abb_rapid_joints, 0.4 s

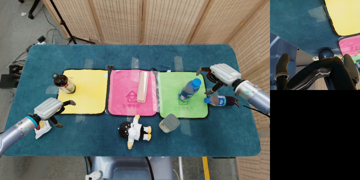R joints 57 -53 -14 -61 -100 51 65, 494 -324 235, -21 70 -68, 95 31 4, 82, tips -35 83 125, -43 151 134, -48 85 91, -60 85 75, -70 83 58. L joints -38 -58 7 -80 99 55 -35, 361 314 128, -29 -65 -71, 91 -41 0, 98, tips 37 67 134, 49 159 134, 49 82 87, 57 80 67, 73 82 57. Camera 234 -23 856, 34 1 -94, 1 -100 0
T_ROB_R: MoveAbsJ [56.8,-53.3,-14.4,-61.2,-100.3,50.9,65.2], vmax, fine, tool0;
T_ROB_R: g_MoveTo 81.6;
T_ROB_R: Set_thumb [-35.1,83.0,125.1];
T_ROB_R: Set_index [-43.3,150.6,134.1];
T_ROB_R: Set_middle [-48.0,85.3,91.1];
T_ROB_R: Set_ring [-60.1,84.8,75.5];
T_ROB_R: Set_little [-70.2,82.6,57.8];
T_ROB_L: MoveAbsJ [-37.5,-58.4,7.2,-79.6,98.7,54.7,-35.4], vmax, fine, tool0;
T_ROB_L: g_MoveTo 98.0;
T_ROB_L: Set_thumb [37.2,67.1,133.9];
T_ROB_L: Set_index [49.4,159.3,133.6];
T_ROB_L: Set_middle [49.1,82.4,87.5];
T_ROB_L: Set_ring [56.7,80.4,66.8];
T_ROB_L: Set_little [73.3,81.9,56.9];

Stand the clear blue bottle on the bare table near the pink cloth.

T_ROB_R: MoveAbsJ [59.8,-58.0,-17.8,-49.5,-105.9,52.1,74.9], vmax, fine, tool0;
T_ROB_R: g_MoveTo 80.5;
T_ROB_L: MoveAbsJ [-37.5,-58.3,7.3,-79.6,98.8,54.7,-35.4], vmax, fine, tool0;
